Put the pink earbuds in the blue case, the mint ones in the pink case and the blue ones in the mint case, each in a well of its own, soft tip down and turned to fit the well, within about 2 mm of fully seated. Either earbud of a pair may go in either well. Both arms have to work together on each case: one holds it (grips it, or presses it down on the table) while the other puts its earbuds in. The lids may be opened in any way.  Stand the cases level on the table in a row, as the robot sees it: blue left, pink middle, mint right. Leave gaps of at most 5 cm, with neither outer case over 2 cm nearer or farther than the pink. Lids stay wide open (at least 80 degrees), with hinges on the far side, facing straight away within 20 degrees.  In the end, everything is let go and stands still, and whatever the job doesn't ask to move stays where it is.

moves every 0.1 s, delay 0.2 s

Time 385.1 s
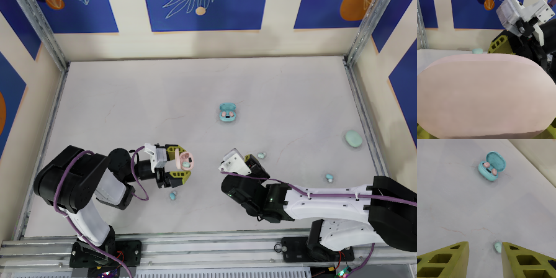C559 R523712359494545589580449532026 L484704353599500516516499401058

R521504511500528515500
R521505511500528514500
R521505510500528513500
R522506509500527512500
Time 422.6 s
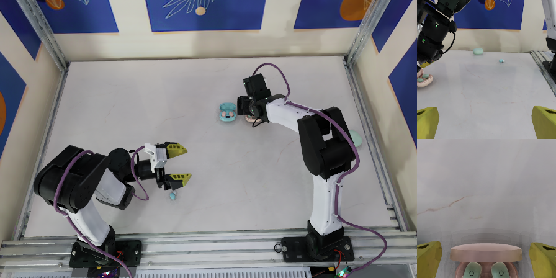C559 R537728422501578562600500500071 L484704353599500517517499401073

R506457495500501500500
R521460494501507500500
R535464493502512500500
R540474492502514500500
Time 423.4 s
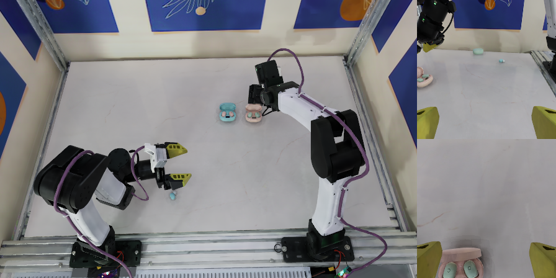C559 R550718424509578561599500486071 L484704353599500517517499401073

R537493483501516499500
R539493481502517499500
R546494478502519499500
R552492477502521498500
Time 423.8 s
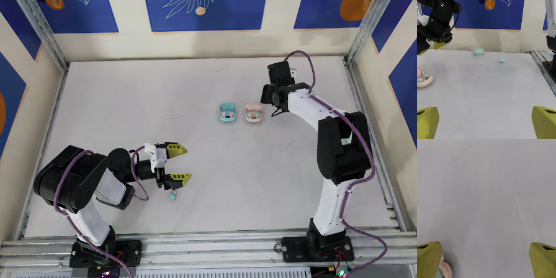C559 R561719421517579559596499473071 L484704353599500517517499401073

R551491477503521498500
R548491475503521498500
R546493472503521498500
R546493471503521498500
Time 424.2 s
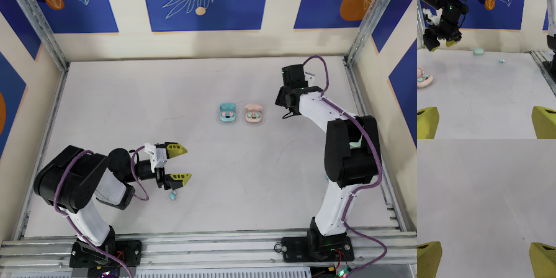C559 R576719416529579555590498455071 L484704353599500517517499401073

R545493470503521497500
R545493469504521497500
R544493467504521497500
R542493467504521497500
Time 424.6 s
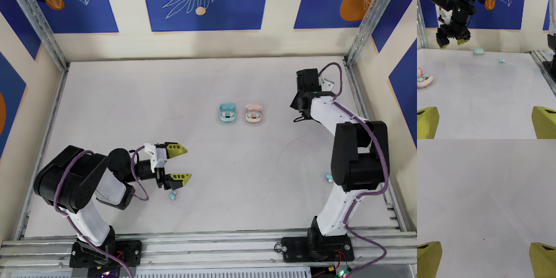C559 R589720410539578549580498440071 L484704353599500517517499401073

R541492467505521496500
R540492465505521496500
R539493464505521496500
R539492464505521495500
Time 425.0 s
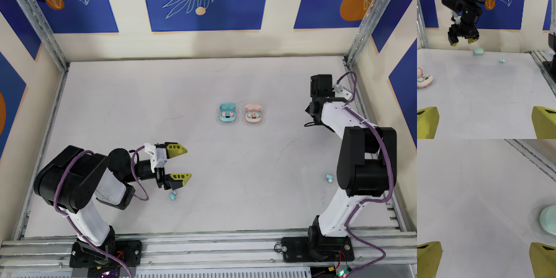C559 R602721402548577541567497426071 L484704353599500517517499401073

R536493464505520495500
R533494466505519495500
R522493475505514495500
R517498483505510496500
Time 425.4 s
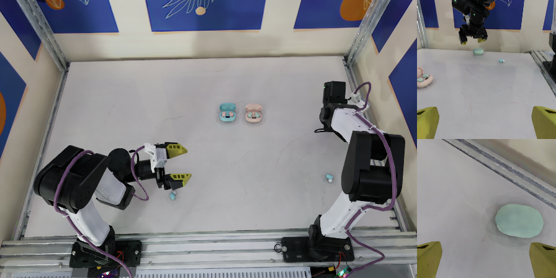C559 R613721393556576532553497415071 L484704353599500517517499401073

R514503488505508496500
R515506489504507496500
R514506491503507496500
R511506492503505496500
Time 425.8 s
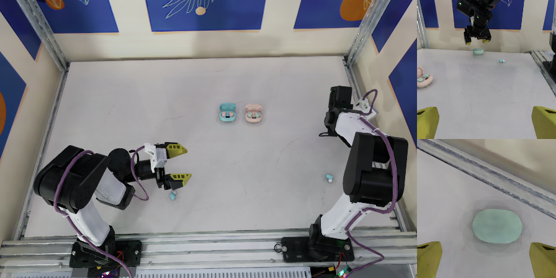C559 R617723390559575530547498412071 L484704353599500517517499401073

R509509492501504497500
R508512491500504497500
R507513493499503497500
R506514493499503498500
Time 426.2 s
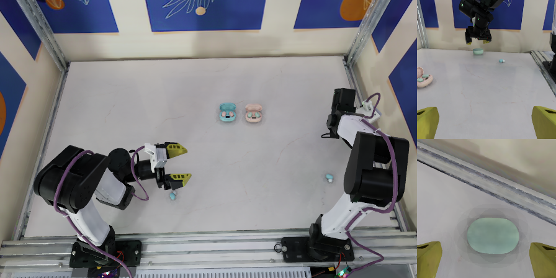C559 R619724390561573531545501411071 L484704353599500517517499401073

R505513492499503498500
R505510491499502498500
R503507491499502498500
R502506491498502498500
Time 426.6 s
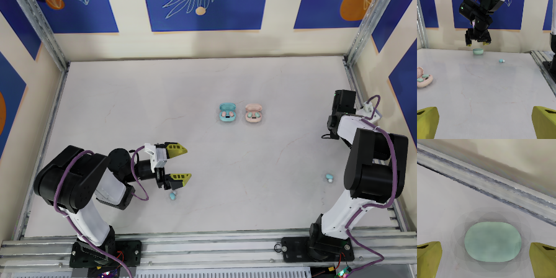C559 R621726391561573531544501410071 L484704353599500517517499401073

R501506491498501498500
R501506491498501498500
R501506491498502498500
R501504492498501498500
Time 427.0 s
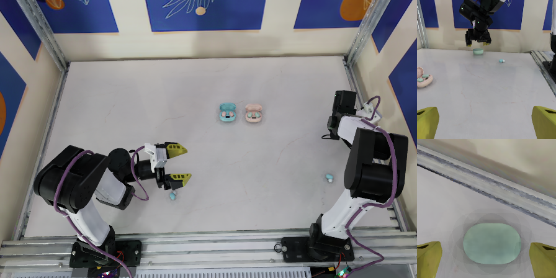C559 R621727391561573531544501410071 L484704353599500517517499401073

R502501494
R501500497
R501498499
R500497500
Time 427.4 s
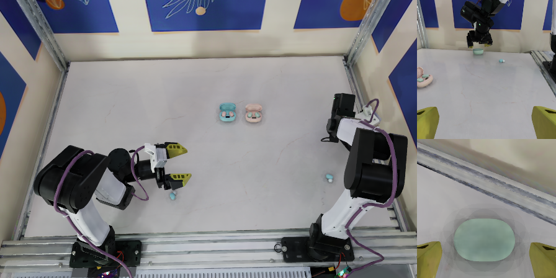C559 R621728388562573529543499410071 L484704353599500517517499401073

R500498500
hold
hold
hold
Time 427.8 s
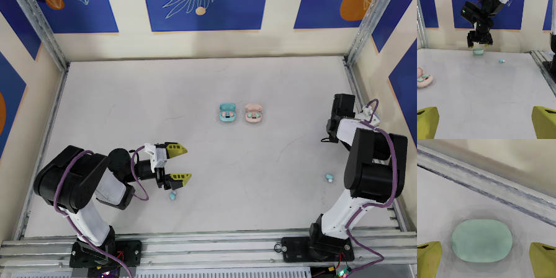C559 R621728388563572529543499410071 L484704353599500517517499401073

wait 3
R500498501
R502503503
R503506505
R503508506
R504512505
R505515503
R505516503
R505516502
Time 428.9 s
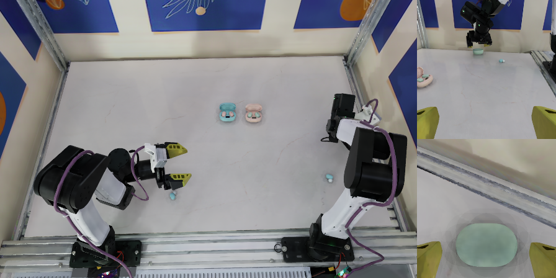C559 R622729390563571530544500410071 L484704353599500517517499401073

R504517502
R504516501
R503514501
R501512500
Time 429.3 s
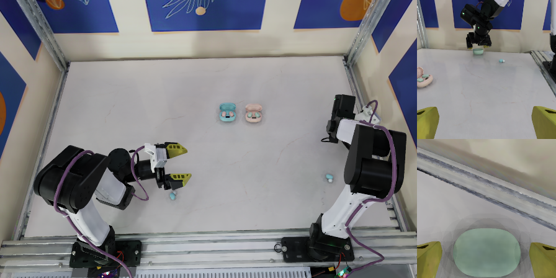C559 R623731391564571530543500410071 L484704353599500517517499401073

R500511500
R500511500
R500512499
R500510499
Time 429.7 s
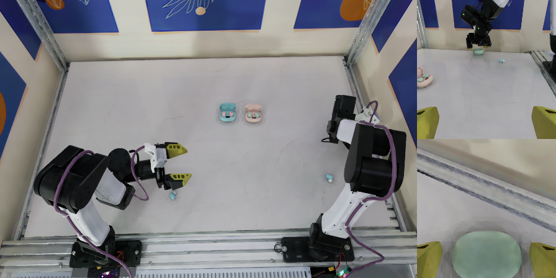C559 R624731391564571530543500410071 L484704353599500517517499401073

R499506500
R499502501
hold
hold
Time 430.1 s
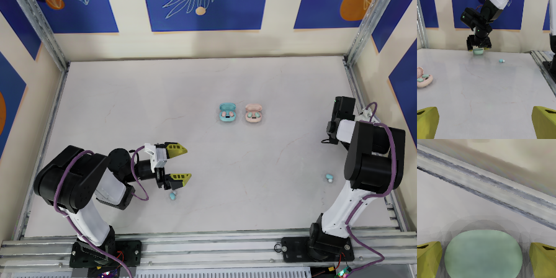C559 R624734390563572529543499410071 L484704353599500517517499401073

R499501500
R499502500
hold
hold
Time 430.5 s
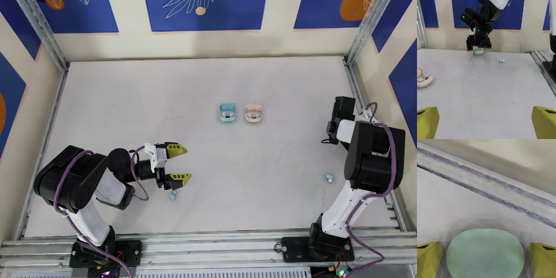C559 R624734391563572529543499410071 L484704353599500517517499401073

hold
hold
R500500500500500500495
R500500500500500500495
R500500500500500500492
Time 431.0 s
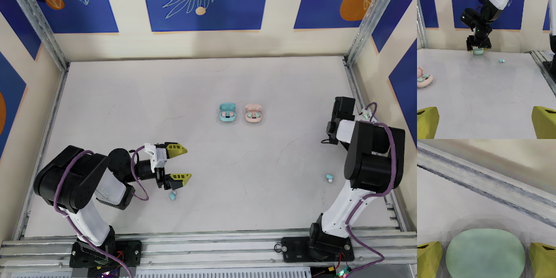C559 R624734391563572529543499410069 L484704353599500517517499401073

R500500500500500500492
R500500500500500500492
R500500500500500500492
R500500500500500500492
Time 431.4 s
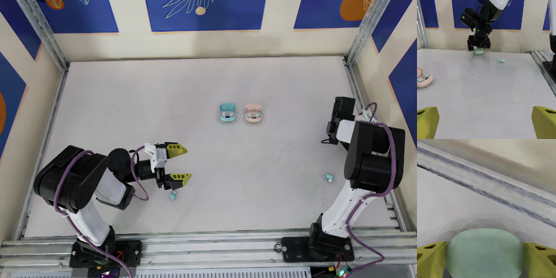C559 R624734391563572529543499410060 L484704353599500517517499401073

R500500500500500500495
R500500500500500500506
hold
hold
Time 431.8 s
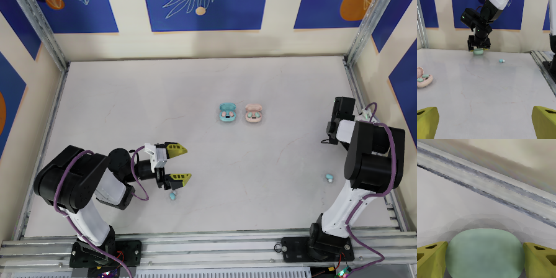C559 R624734391563572529543499410060 L484704353599500517517499401073

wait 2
R499485500
R499470500
R489463506498494501500 L494502500
R479457513497488502500 L488503499
R469463519497482503500 L483505498
R459474521495476503500 L481506495
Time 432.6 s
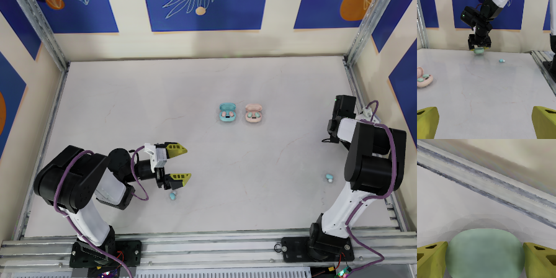C559 R623730391561574529546497411060 L483704354598500518518499402073

R453483519494473504500 L486506493
R452484518494473504500 L489505492
R452480519495472504500 L494503492501503500500
R451477520497472503500 L497503493
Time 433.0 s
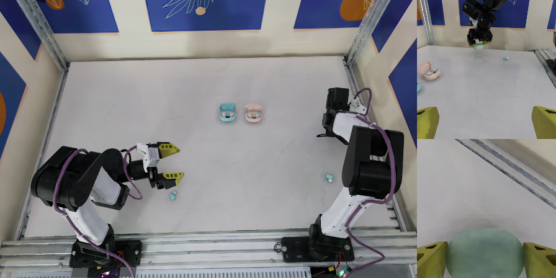C559 R610729396550579536566493425060 L478706354598501519519498402073

R450476518497472503500 L498502494
R450476516498471503500 L498502495
R449475514498471503500 L498502495
R449475511499471504500 L498502496
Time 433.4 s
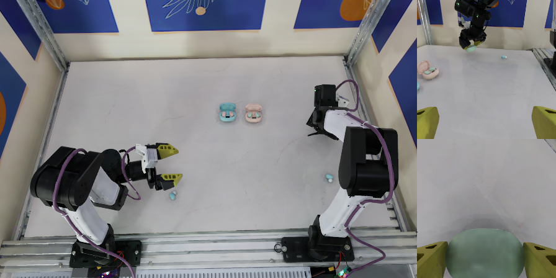C559 R596729400536583542584492446060 L477706353598501518518498402073

R447474509499471504500 L499501497
R446473508499471504500 L499501498
R461473507501479503500
R461473505502478503500
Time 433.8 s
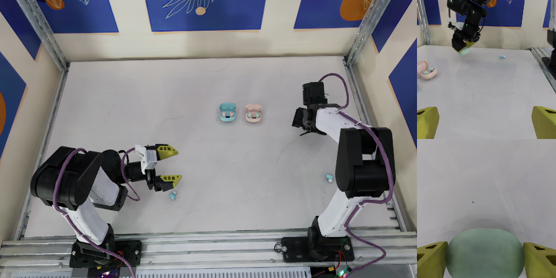C559 R581728402520587545595493471060 L477706352599501517517499401073

R459474502501477503500
R465474502502481503500
R460472502502479503500
R457471501503477504500
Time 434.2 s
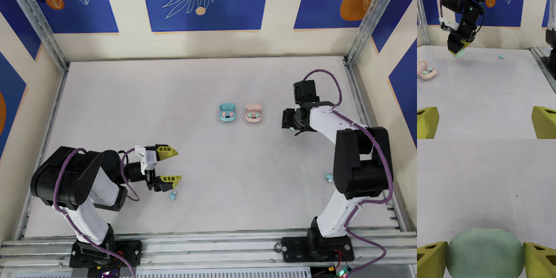C559 R571728402509589546599494491060 L477706352599501517517499401073

R465471501503481503500
R460471499503479504500
R457470497503477504500
R464470498504481504500
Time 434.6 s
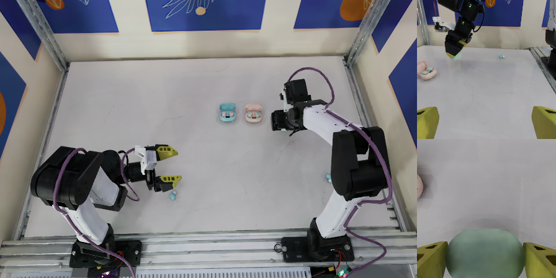C559 R562727401500590545600496508060 L477706352599501517517499401073

R460469495504479505500
R457468493503477505500
R464469495503481504500
R460469493504479505500
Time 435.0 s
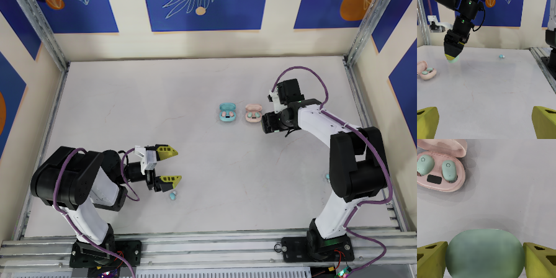C559 R552725399490590542596498527060 L477706352599501517517499401073

R458470489503477505500
R465471490503481505500
R461468488504479506500
R458467486504476507500
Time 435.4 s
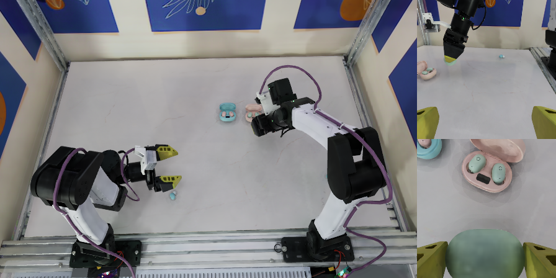C559 R542724396480590539589501545060 L477706352599501517517499401073

R465468488504480506500
R461466485505478507500
R459466482504477507500
R466467485504481506500
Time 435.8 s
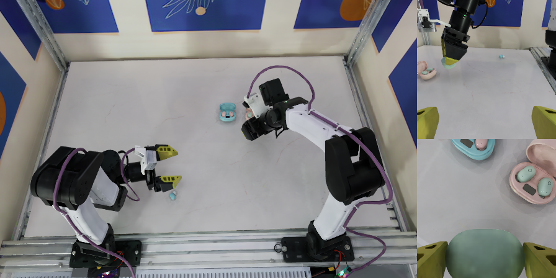C559 R533722393471589534580503560060 L477706352599501517517499401073

R463466482504478507500
R462465478504476508500
R468467481504480507500
R464465477504479508500
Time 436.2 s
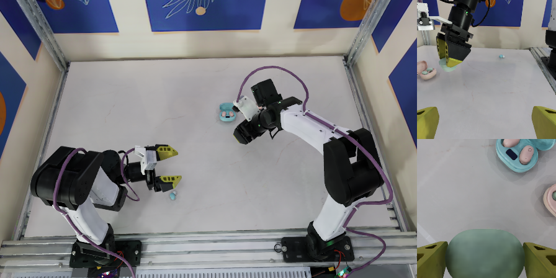C559 R524720388463588528567505574060 L477706352599501517517499401073

R462464475504477509500
R468465479504480509500
R466463475504478510500
R466463471504477510500
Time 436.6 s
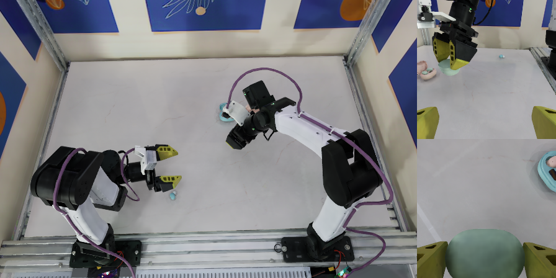C559 R515717383454587521551506586060 L477706352599501517517499401073

R470464475504480509500
R468462471504478510500
R467461468504477511500
R473463473504481510500
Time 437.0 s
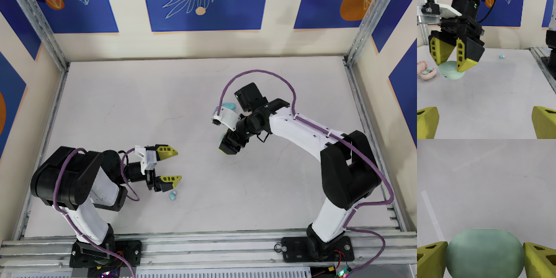C559 R508715377448584513535507593060 L477706352599501517517499401073

R472461468504479511500
R471460465504477511500
R475462470504480510500
R474461466503478511500
